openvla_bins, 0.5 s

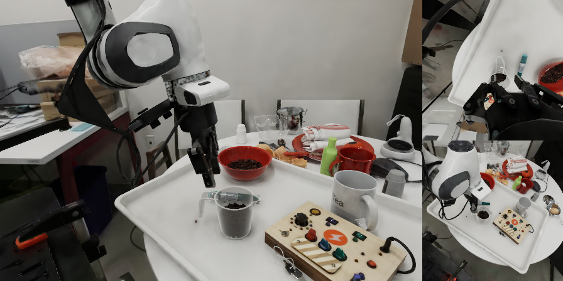R 5 77 523, 23 91 33, 21 -38 90, 52. Camera 403, -7 -92 -39

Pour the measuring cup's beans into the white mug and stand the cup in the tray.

122 132 125 126 132 120 154
